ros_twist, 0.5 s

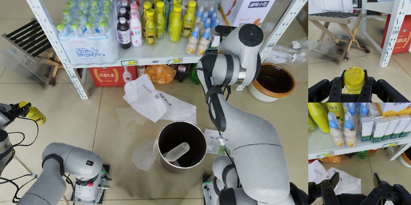R 474 -231 520, 57 -3 -82, -4 -100 0, 80. L 297 767 235, 88 -11 -46, -12 -99 0, 42. Camera -173 11 1138, 52 3 -85, 9 -100 2

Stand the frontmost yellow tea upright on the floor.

right_twist: {linear: {x: 0.000, y: 0.000, z: 0.000}, angular: {x: 0.00, y: 0.00, z: 0.00}}
right_gripper: {position: 0.080}
left_twist: {linear: {x: 0.000, y: 0.000, z: -0.057}, angular: {x: 0.00, y: 0.00, z: 0.00}}
left_gripper: {position: 0.003}
